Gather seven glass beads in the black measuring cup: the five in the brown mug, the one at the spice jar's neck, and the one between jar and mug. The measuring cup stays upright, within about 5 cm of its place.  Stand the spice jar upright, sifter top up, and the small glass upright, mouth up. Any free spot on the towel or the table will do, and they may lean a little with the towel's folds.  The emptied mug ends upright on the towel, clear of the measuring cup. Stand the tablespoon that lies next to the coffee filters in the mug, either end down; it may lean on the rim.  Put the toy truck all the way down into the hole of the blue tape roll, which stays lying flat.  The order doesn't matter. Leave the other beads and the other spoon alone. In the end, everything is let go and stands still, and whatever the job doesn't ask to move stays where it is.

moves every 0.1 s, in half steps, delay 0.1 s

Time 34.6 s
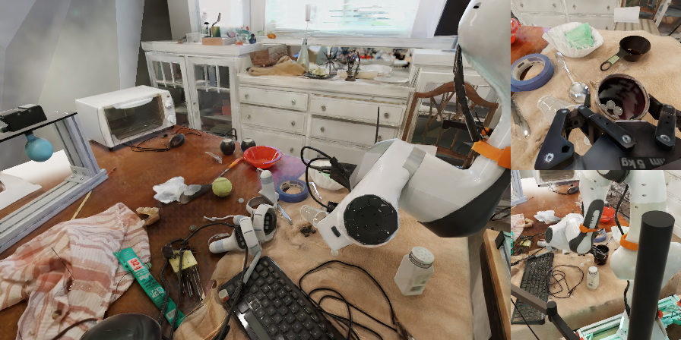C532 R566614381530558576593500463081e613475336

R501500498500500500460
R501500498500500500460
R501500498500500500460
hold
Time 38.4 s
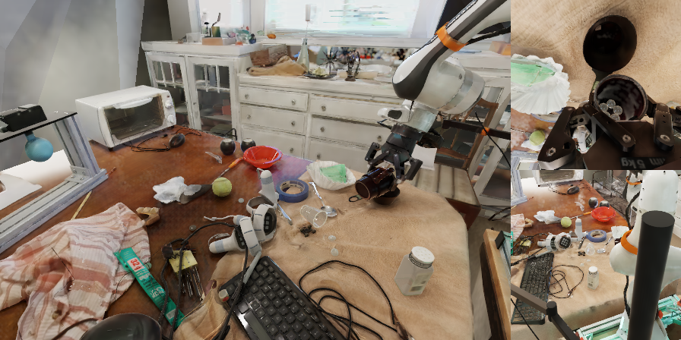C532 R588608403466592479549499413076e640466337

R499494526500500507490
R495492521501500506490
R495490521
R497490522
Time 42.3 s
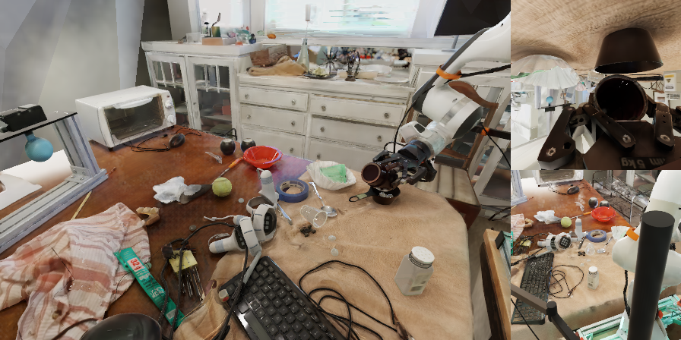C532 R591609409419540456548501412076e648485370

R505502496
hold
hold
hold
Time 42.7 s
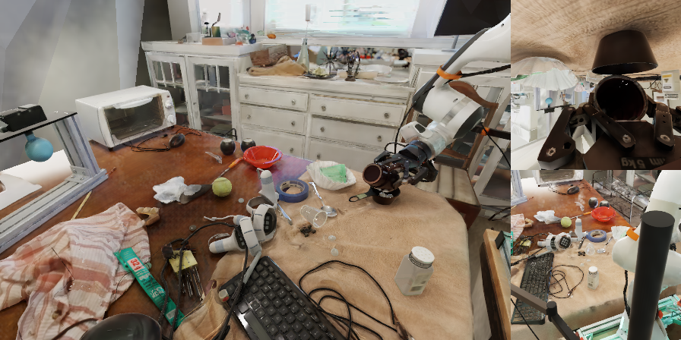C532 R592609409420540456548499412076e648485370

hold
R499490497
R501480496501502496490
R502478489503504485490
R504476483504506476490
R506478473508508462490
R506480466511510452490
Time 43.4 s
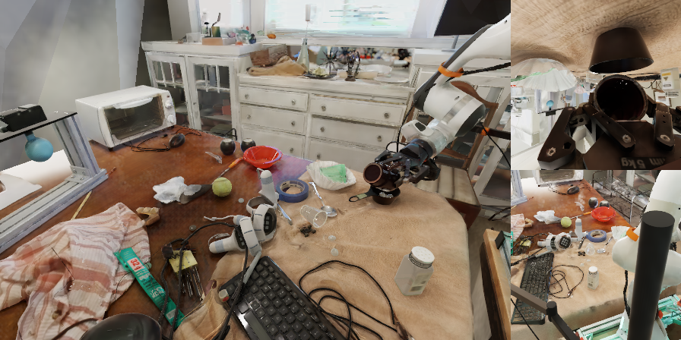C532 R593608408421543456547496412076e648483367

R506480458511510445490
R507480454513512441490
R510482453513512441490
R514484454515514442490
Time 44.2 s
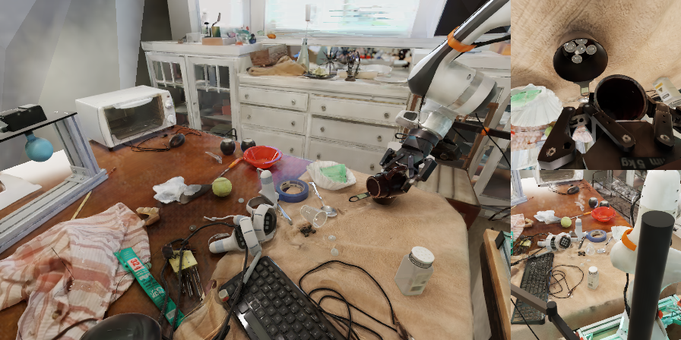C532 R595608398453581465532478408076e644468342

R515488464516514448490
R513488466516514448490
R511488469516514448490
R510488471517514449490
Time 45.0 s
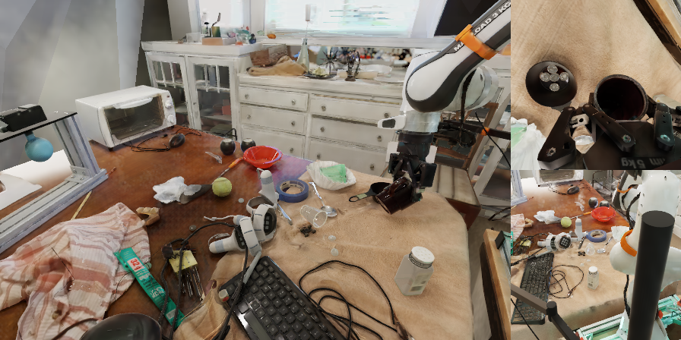C532 R600608387502597474507474404076e643464328

R504490469514512451490
R503488471511512452490
R500490476511512452490
R496494478511512452490
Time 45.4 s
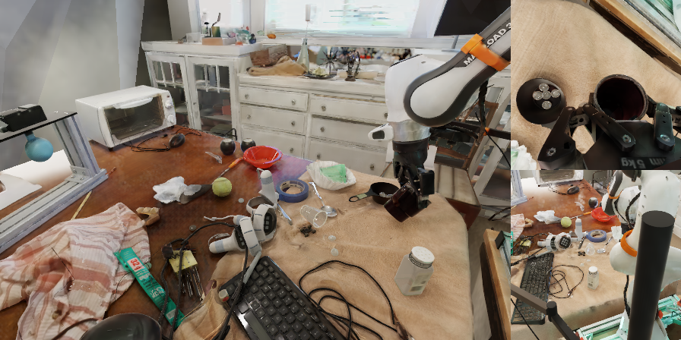C532 R603607380527594478495479402076e640464327

R492502480509512451490
R488506478507510450490
R488510478507510450490
R486514478506510451490
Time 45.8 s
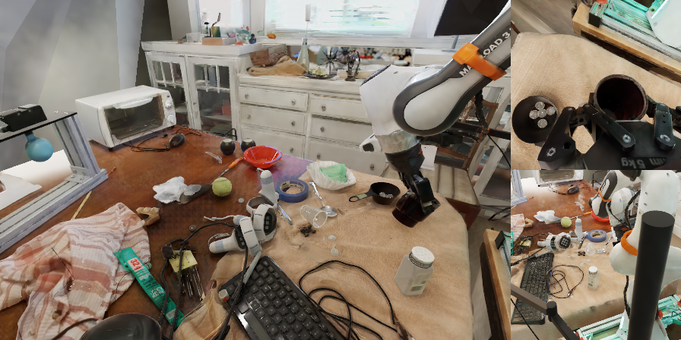C532 R605606376550584480484486402076e636465331

R486516478506512451490
R487518479505510453490
R485520483504510459490
R486522486503508463490
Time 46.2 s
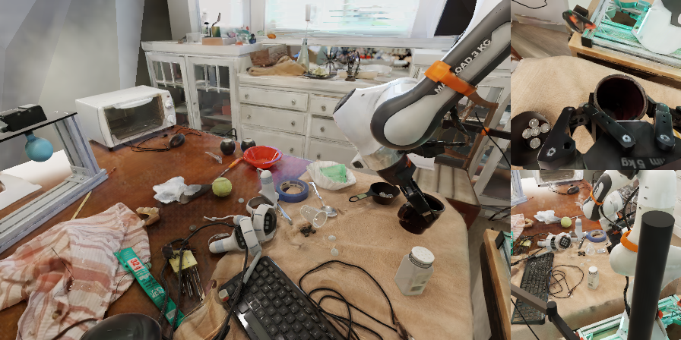C532 R606607371568570479476494403076e628470340

R485522490502506472490
R486524495502502479490
R487520498502502487490
R487518501501500491490
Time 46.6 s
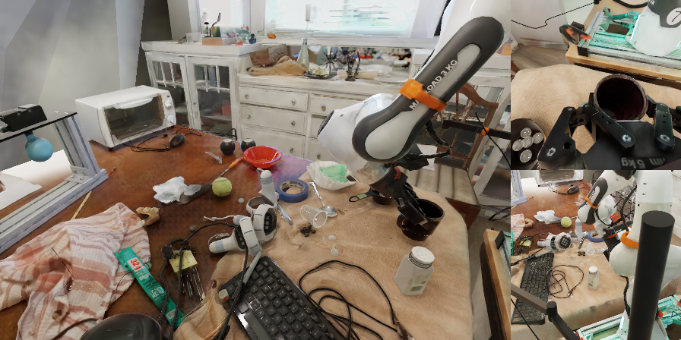C532 R606610369577560477472499404076e622476347

R489518502
R491516503
R491512503
R492510502
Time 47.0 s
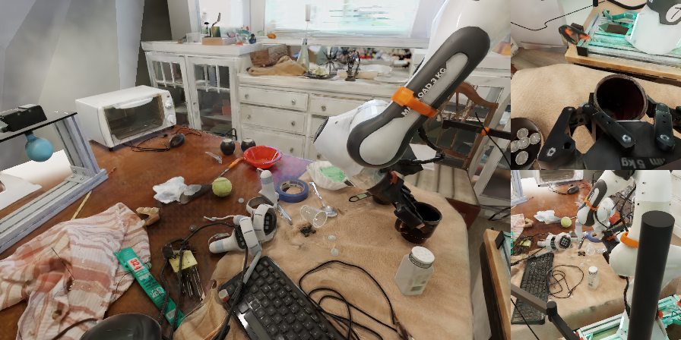C532 R606612369578558476471500404076e620478350

R492510502
R492510502
R492510502
R492510502
R492510502
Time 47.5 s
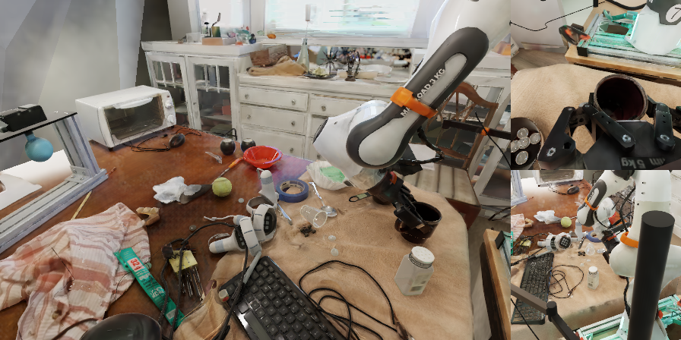C532 R606612369578558477472500404076e619478350

R492510502
R494510501
R496510499
R498508499
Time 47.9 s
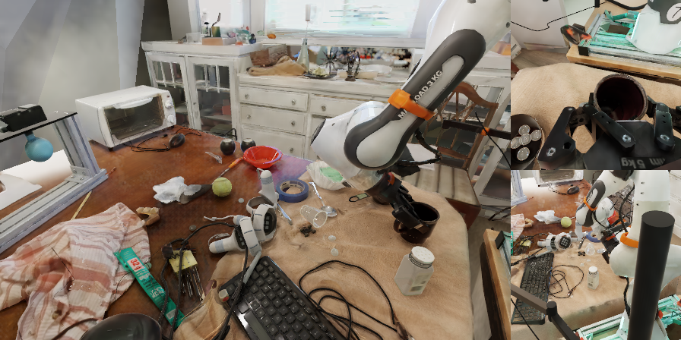C532 R605612370579557478473501404075e618479350

R499508497
R499508497
R499508497
R499508497
R499508497
R499508497
R501508498
R501508498
R499508497501500503514
R499508497501500503514
R498506499501500503514
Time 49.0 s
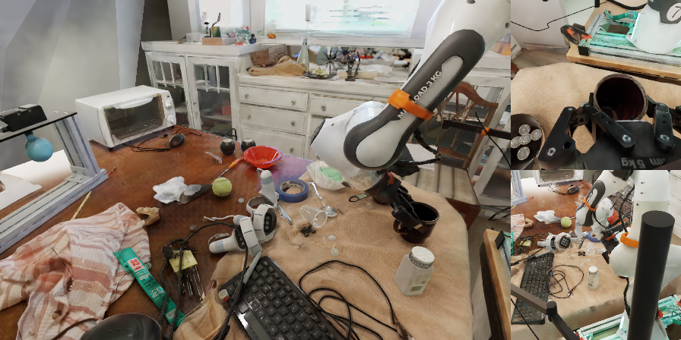C532 R604612370579558478472501404078e618479350

R498500499499500502507
R488486504
R474474509
R463470511499494504500
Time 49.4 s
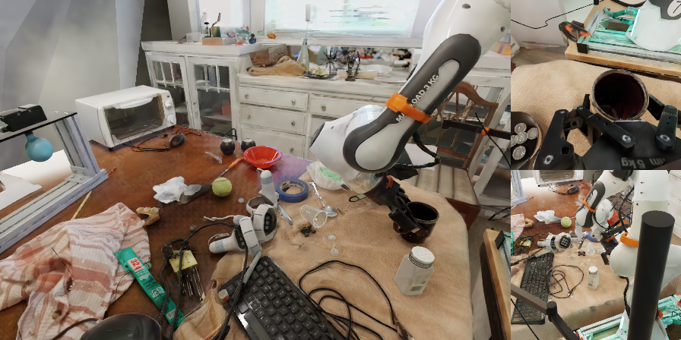C532 R604614370578558478472500404089e617480351

R460468509497490505500
R455470506494482508500
R451472505491474510500
R443478503489464517500
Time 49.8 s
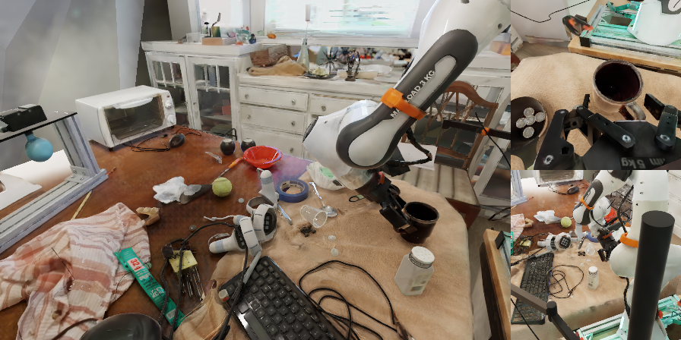C532 R597613371577561481476500403089e616480350

R436482502487456520500
R432486497486450524500
R432488493487448527500
R435486490488446528500
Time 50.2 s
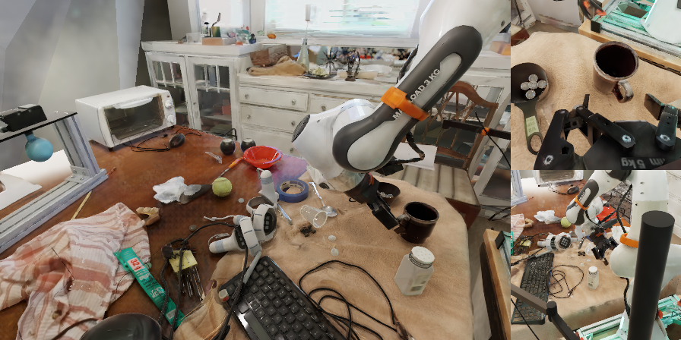C532 R587614371573568492496493400089e615480348

R441482487488446528500
R446480483489446527500
R450480481489446527500
R451480479491446528500
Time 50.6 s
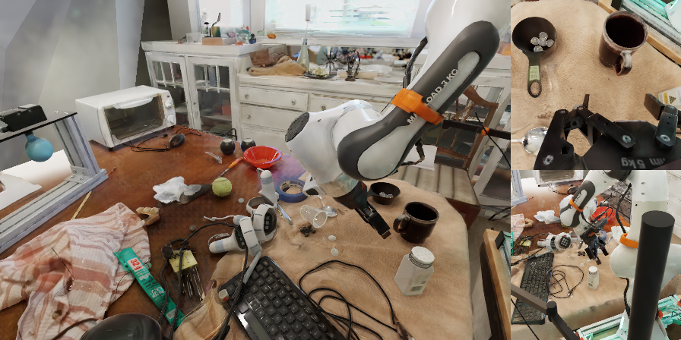C532 R575616369563577505521489403089e614478345

R454480479491446528500
R454480479491444528500
R454480479491444528500
R454480479492444526500
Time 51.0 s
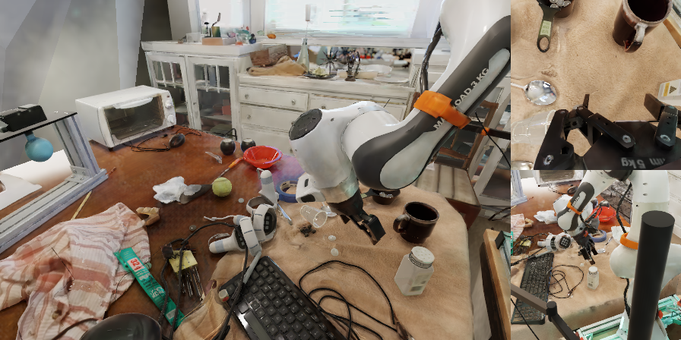C532 R564618365549586514546488412089e616476341

R456480480492444526500
R460480480493448524500
R465480484494454523500
R476480489498460518500
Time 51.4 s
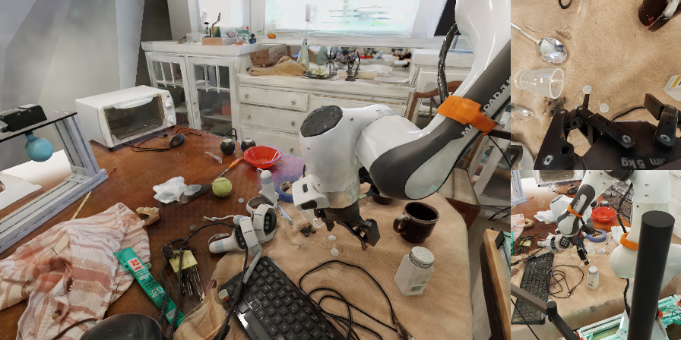C532 R555619361532593519567492426089e618474338

R483478493498466513500
R489478495499470512500
R492478497499474512500
R496478499501478510500
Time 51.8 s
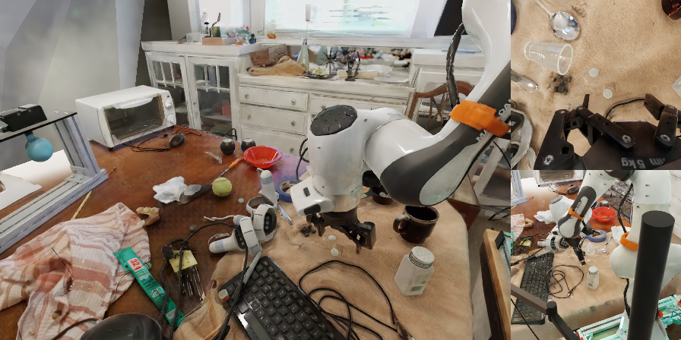C532 R549620358522595520577495437089e618473337

R502476504501482506500
R504476505501484506500
R501476506502482508500
R498478503502482508500
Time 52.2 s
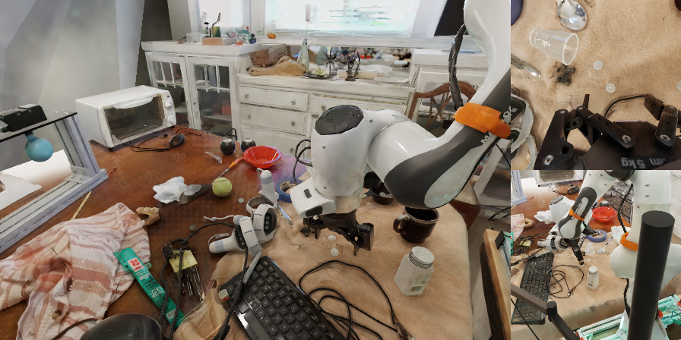C532 R547620357518596520581497442089e618473337

R504478505503484507500
R510476507502488504500
R513476509503490502500
R515474510503492502500
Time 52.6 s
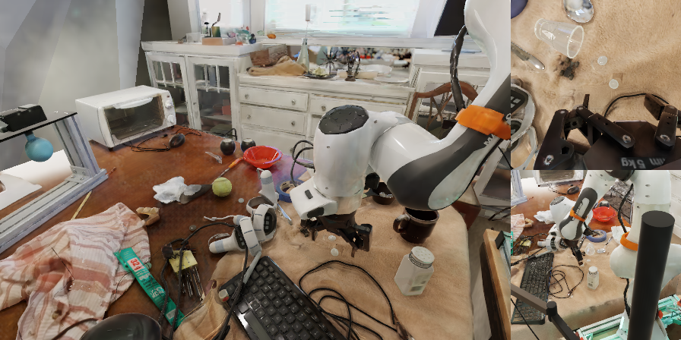C532 R545620356514597520584499446089e618473337

R515474510503494502500
R515474510504494501500
R513476509504494501500
R510480507
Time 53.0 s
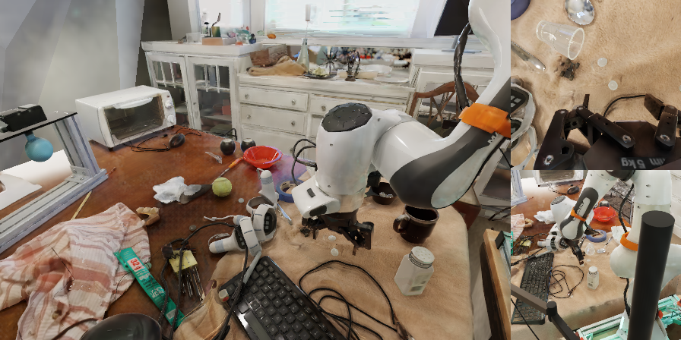C532 R546619357514597521585499447089e620472336

R505488503
R502496501
R498502499
R497504498
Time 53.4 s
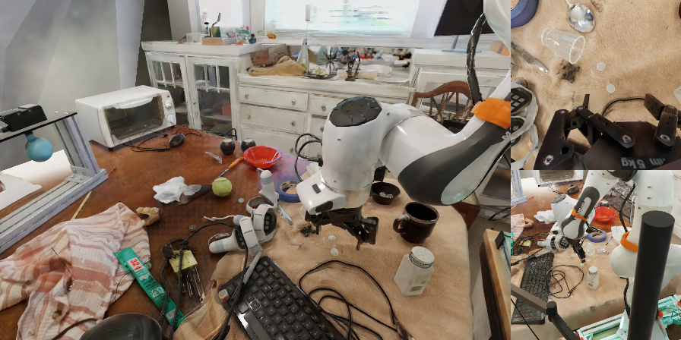C532 R548617358513596523586500449089e622470334

R495506497
R495506497
R495506497
R497506498
R497506498
R497506498
R496504499
R496504499
R494502501
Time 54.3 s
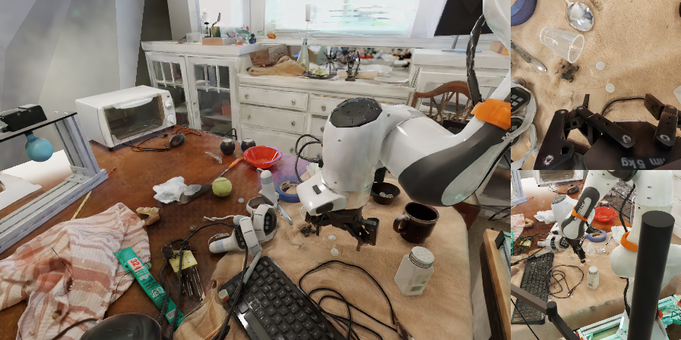C532 R548617357513597522586500449089e622470334

R496500502
hold
hold
hold
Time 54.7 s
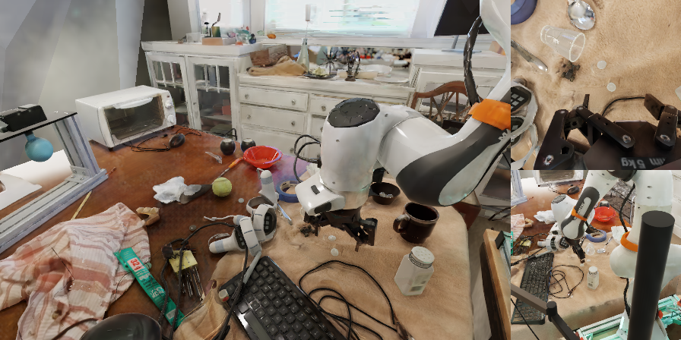C532 R547617357513597522586500449089e621471335

hold
hold
R505516503500502500460
R506532506500502500460
R506532506500502500460
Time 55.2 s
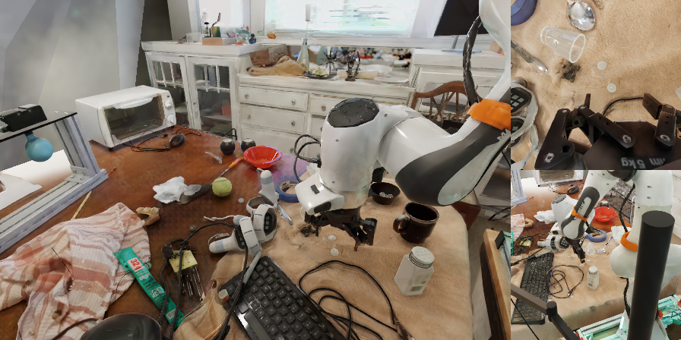C532 R547618358513597522586500448081e621471335

R503538507502500501462
R498538506502500501472
R496536507503500502481
R495528504503498502491
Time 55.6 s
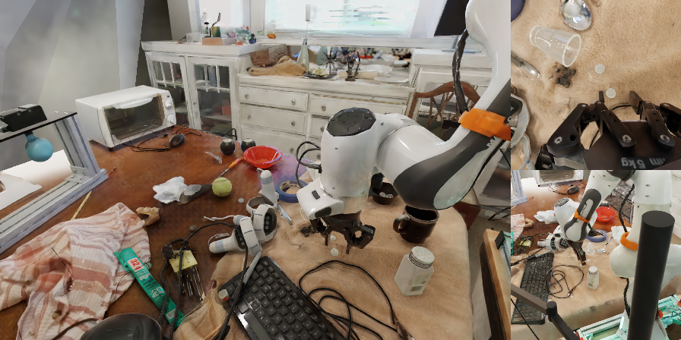C532 R549623359514597520585498448043e619473339

R493524503
R493520503
R495518504
R495520504
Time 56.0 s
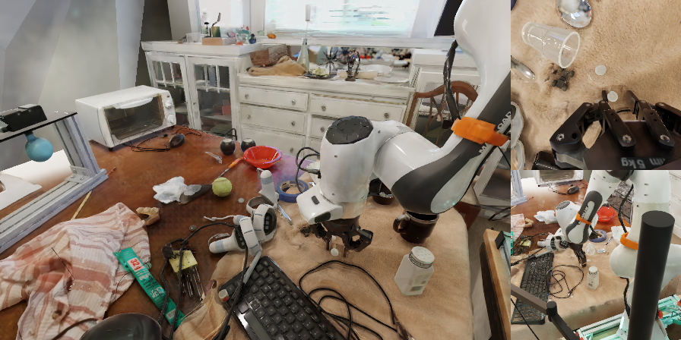C532 R549626359514597520585498448038e617475341

R495520504
R493518503
R494514501
R496514502
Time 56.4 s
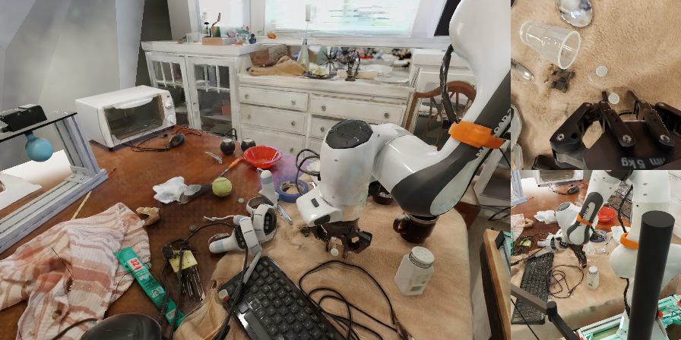C532 R549628360514597520585499448038e616476342

R496514502
R497512501
R497512501
R500512500
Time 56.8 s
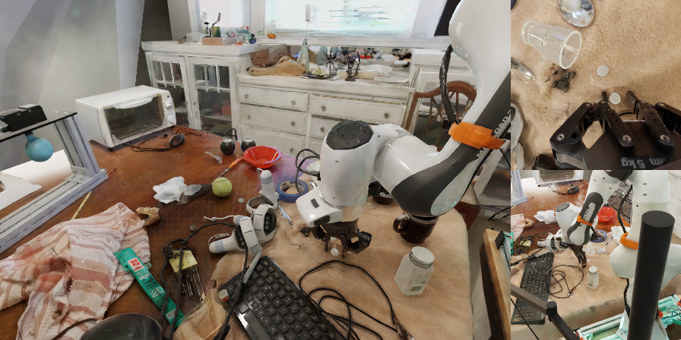C532 R549628360513597521586500448038e616476342

R501512498
R503512499
R503512499
R503512499
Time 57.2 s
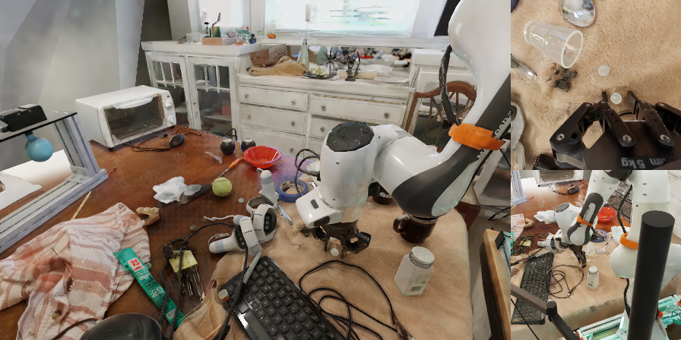C532 R548628360513597522586500448038e616476342

R503512499
R503512499
R503512499
R503512499500502500463
R503512499500502500463
R504512498498500499467
R511514495499500497476
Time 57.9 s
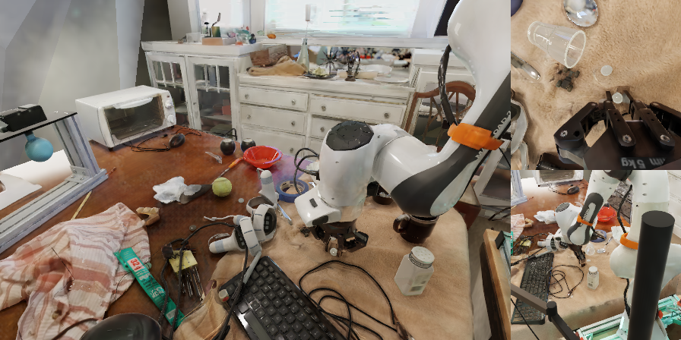C532 R547628361512597522586501448021e616476342

R511514495499500497484
R511514495499500497484
R511514495499500497484
R511514495
R511514495
R511514495
R511514495
R511514495
R511514495
R511514495
R511514495
R511514495
R511514495
R511514495
R511514495
R511514495
R511514495
R511514495
R511514495
R511514495
R512498496
R514484497
R532468514
R551452532
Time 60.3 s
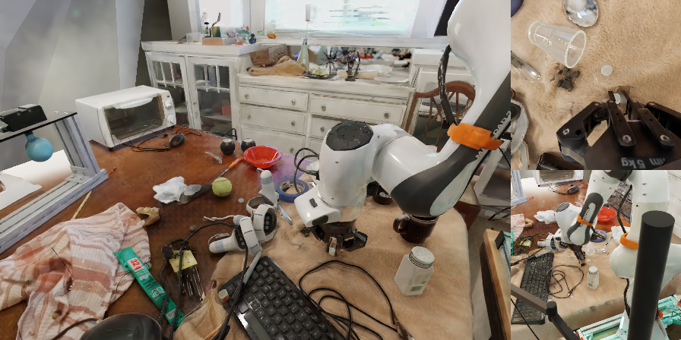C532 R547628361512597522585501448017e616476342

R570442550
R583436559
R588434559
R570444540
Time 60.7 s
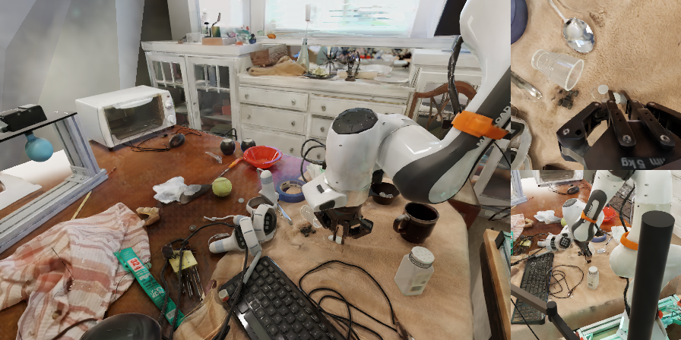C532 R554624369513597521585500447017e621473340

R570450540
R571454541
R577456550
R565460539
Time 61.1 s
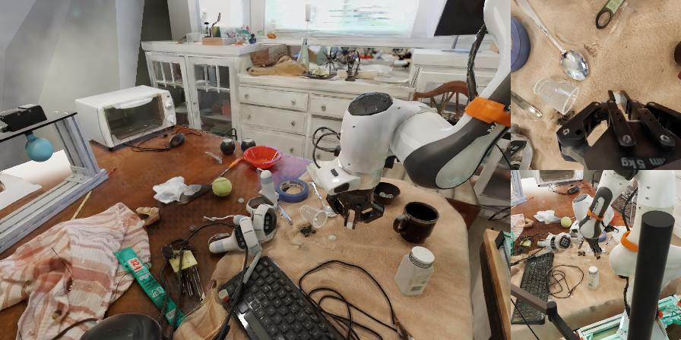C532 R562619376514597521585500447017e627469337

R566462542
R568462546
R574462552
R562466540
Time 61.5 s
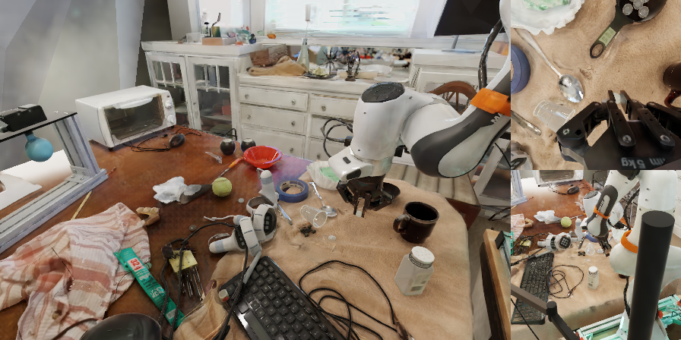C532 R571617385514597521585500447017e631468335

R563468542
R565470544
R572470551
R558472539
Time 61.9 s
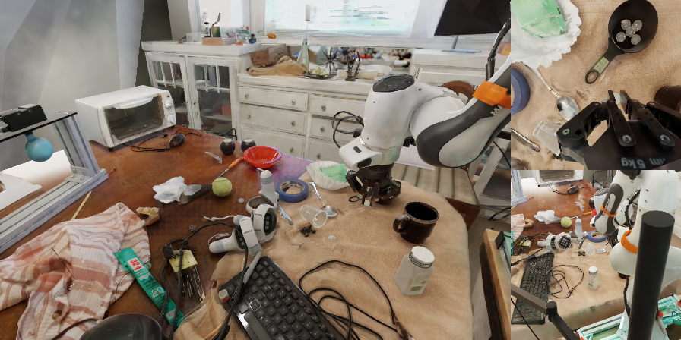C532 R579615393514597522585500447017e634467335

R560476540
R560480543
R567482550
R568490553
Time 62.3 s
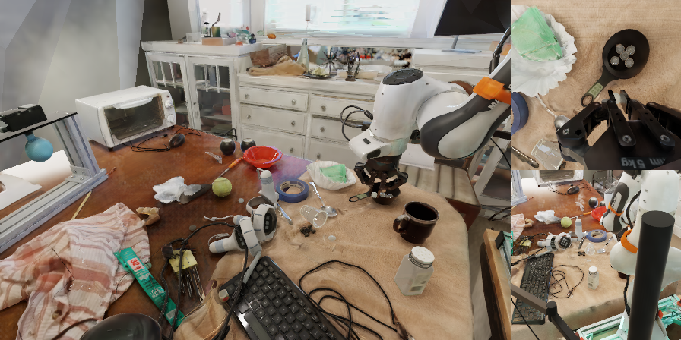C532 R587614402514597522585500447017e637466335

R561498549
R550502541
R533504527
R523510520
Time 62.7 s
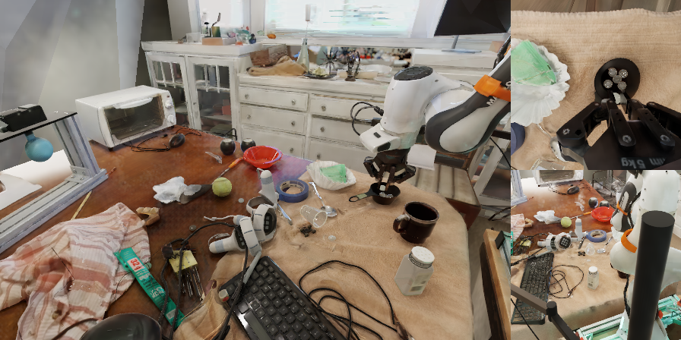C532 R596614410514597522584500446017e639467337

R515512517
R512514518
R512512518
R509508516
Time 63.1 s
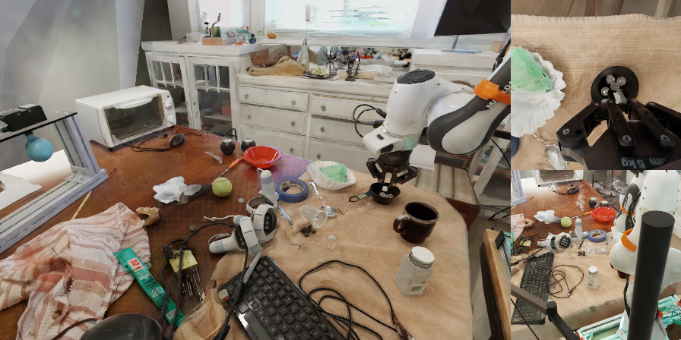C532 R599616412514597521585500447017e639467340

R504508512
R502510508
R498512506
R499512504
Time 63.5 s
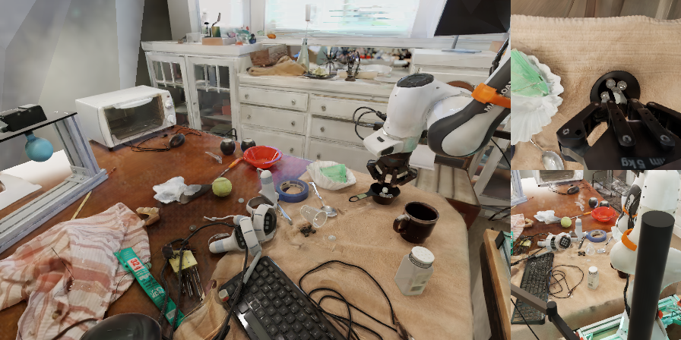C532 R600619413514597521585499448017e639468343

R498506503
R497500505
R497496505
R497492505
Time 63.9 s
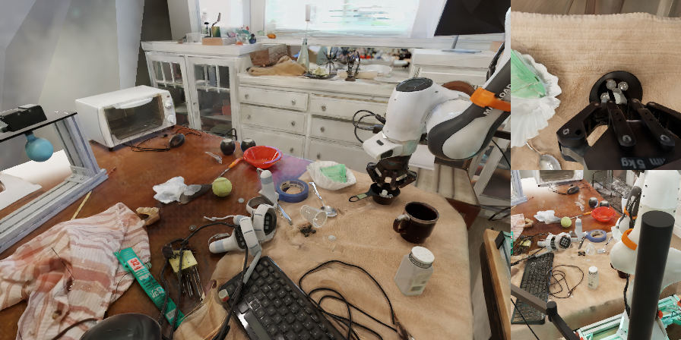C532 R600621413513597521586499448017e639469345

R498492503
R498492503
R499492502
R500494500
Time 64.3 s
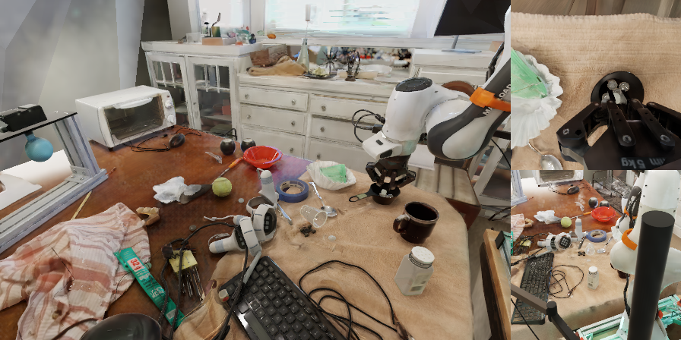C532 R600621413513597521586500448017e638469345

R500494500
R501494498
R501494498
R501494498
R501494498
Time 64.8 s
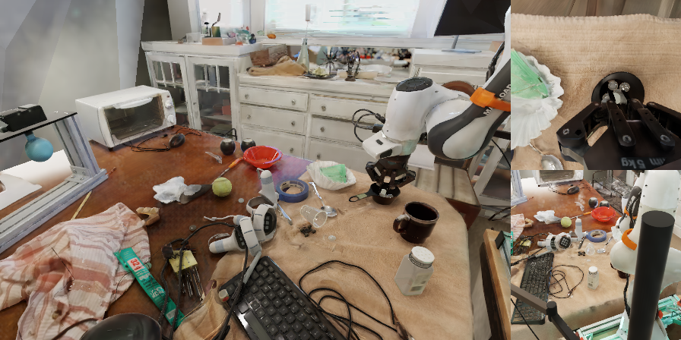C532 R600621414513597522585500448017e639469345

R501496498
R502496497
R503498495
R503500495
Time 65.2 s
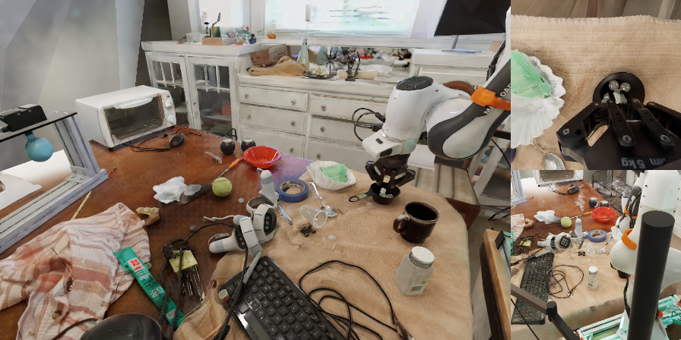C532 R599620414513597522586501448017e639469345

R503500495
R503500495
hold
hold
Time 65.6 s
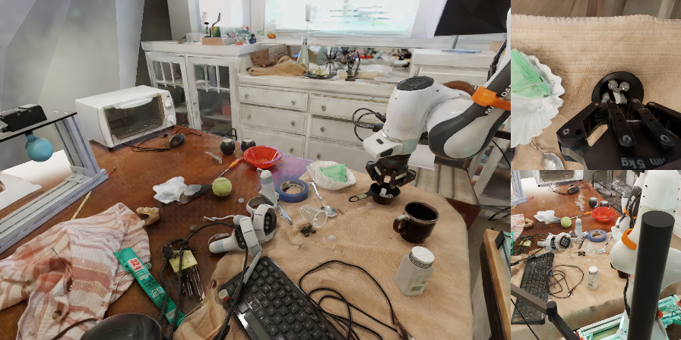C532 R600620414513597522586501448017e639469344

hold
hold
hold
R500500500498500499514
R500500500498500499511
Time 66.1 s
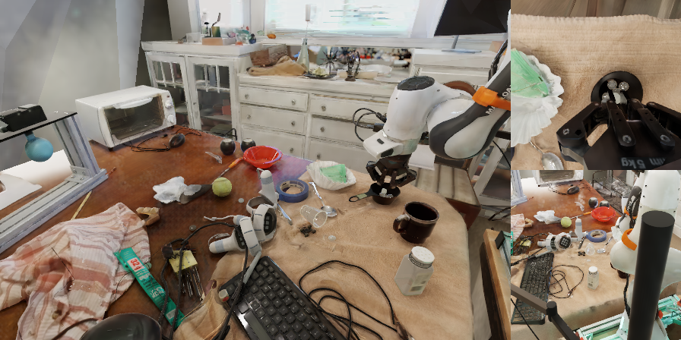C532 R600620413513597522586501448017e639469344

R500498500498500499511
R500496500
R495484497
R492474494
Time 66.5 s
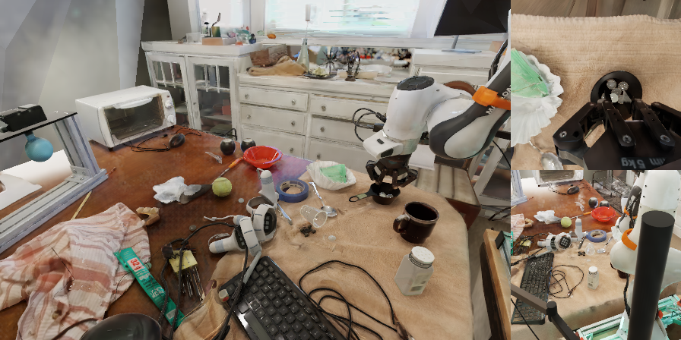C532 R600620413513597522585500448028e639469343

R472456481496506502500
R455444470495510504500
R436444459494512506500
R425450454494512506500
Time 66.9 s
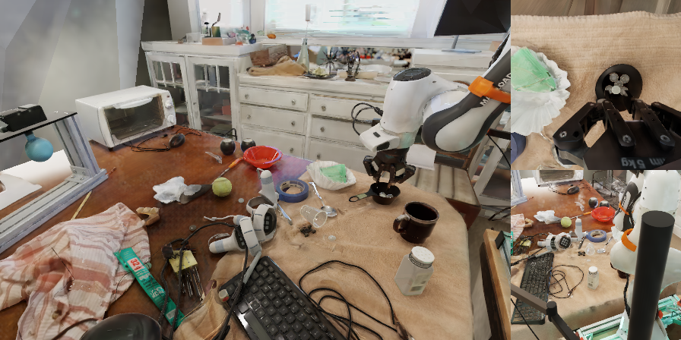C532 R595614411513597520583500444028e639467339

R419458452494512506500
R437472465494510506500
R432480469494512506500
R426486470494514506500
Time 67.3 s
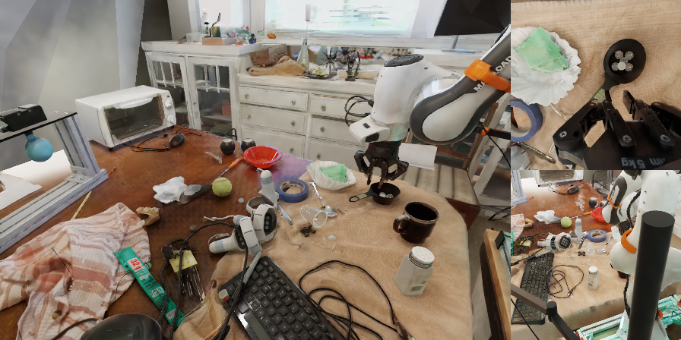C532 R585608404511598517580501440028e638465333

R414488464493516507500
R424492470494514506500
R420496468491514506500
R414502466491516506500
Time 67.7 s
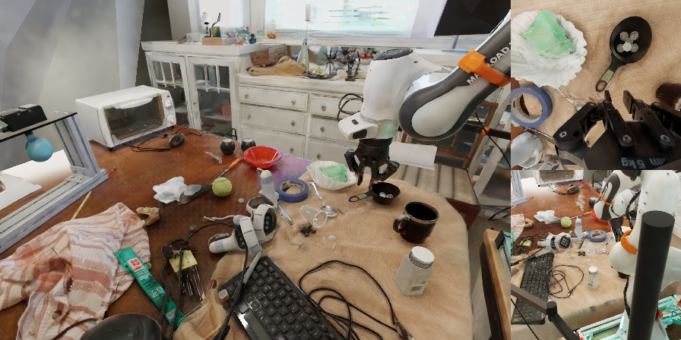C532 R576605399510598515576502435028e637465331

R403504461490518508500
R416510470491514506500
R414516466488516507500
R411520467488518507500
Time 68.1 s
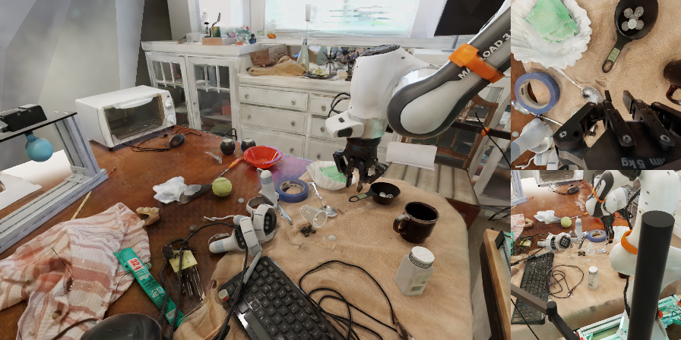C532 R566604394508599512572503431028e635466331

R401524460487520508500
R416522467488516507500
R415530465488516507500
R413536461488516507500
